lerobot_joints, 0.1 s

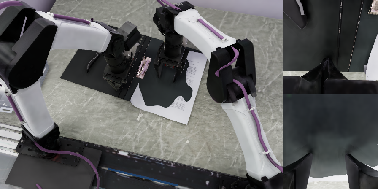R joints 38 152 137 -80 0 46, 347 3 16, -6 -4 -100, -13 -99 4, 54. L joints -27 103 58 -37 -3 -20, 263 167 16, 14 -2 -99, -13 -99 0, 0. Camera -111 -5 712, 46 10 -88, 22 -97 0
{"right_j1.pos": 38.4, "right_j2.pos": 151.9, "right_j3.pos": 137.2, "right_j4.pos": -79.7, "right_j5.pos": -0.3, "right_j6.pos": 45.9, "right_grip.pos": 60, "left_j1.pos": -27.0, "left_j2.pos": 102.7, "left_j3.pos": 58.3, "left_j4.pos": -37.4, "left_j5.pos": -2.8, "left_j6.pos": -19.5, "left_grip.pos": 0}

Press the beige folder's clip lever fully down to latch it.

{"right_j1.pos": 38.0, "right_j2.pos": 152.6, "right_j3.pos": 138.9, "right_j4.pos": -77.6, "right_j5.pos": -0.3, "right_j6.pos": 45.0, "right_grip.pos": 60, "left_j1.pos": -27.7, "left_j2.pos": 103.3, "left_j3.pos": 57.5, "left_j4.pos": -35.7, "left_j5.pos": -3.5, "left_j6.pos": -20.1, "left_grip.pos": 0}
